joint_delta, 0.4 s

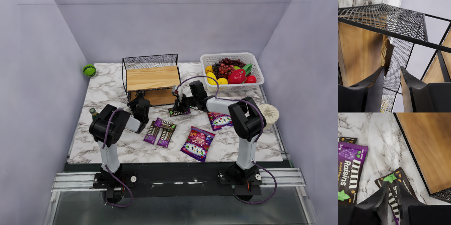R joints 29 112 66 6 -40 -30, 376 5 56, 21 84 -50, 97 -24 0, 12. L joints -27 108 38 46 -44 -115, 445 196 73, 89 34 -31, 24 23 94, 25. Camera -180 47 954, 51 -1 -86, -2 -100 0

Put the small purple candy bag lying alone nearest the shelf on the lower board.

R500500500500500500499 L464455428433477472501
